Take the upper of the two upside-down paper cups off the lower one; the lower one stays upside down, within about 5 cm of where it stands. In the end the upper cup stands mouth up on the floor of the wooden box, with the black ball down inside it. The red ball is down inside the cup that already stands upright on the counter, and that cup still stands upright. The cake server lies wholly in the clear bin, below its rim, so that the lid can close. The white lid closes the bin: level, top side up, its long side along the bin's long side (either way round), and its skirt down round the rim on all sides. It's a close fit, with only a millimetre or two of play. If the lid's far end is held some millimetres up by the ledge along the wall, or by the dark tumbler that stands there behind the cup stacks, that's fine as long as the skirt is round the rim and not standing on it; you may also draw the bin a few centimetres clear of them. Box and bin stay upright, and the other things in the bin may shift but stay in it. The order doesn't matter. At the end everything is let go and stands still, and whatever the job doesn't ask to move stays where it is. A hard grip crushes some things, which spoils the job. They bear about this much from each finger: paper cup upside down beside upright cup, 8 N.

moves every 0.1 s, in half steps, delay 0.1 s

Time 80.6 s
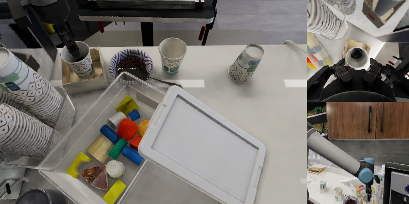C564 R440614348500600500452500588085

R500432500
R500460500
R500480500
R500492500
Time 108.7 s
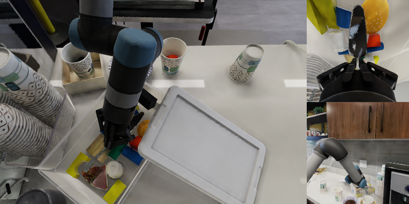C564 R467637280468585459570492429007

R498494499500500500536
R498482499500500500527
R498472499500500500513
R500460497
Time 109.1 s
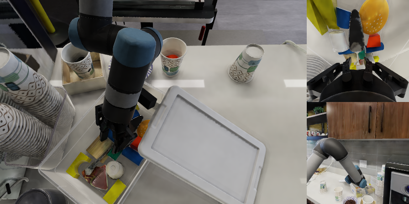C564 R467637280469585459570492429043

R500450497
R500458497
R500468497
R500478497
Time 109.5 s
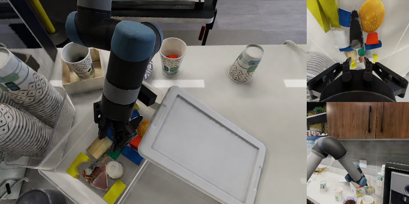C564 R467633280469586459570492429043

R498486496
R498488496
R498492496
R500494497
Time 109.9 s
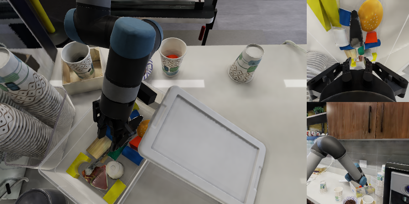C564 R467631280469586459570492429043

hold
hold
hold
hold
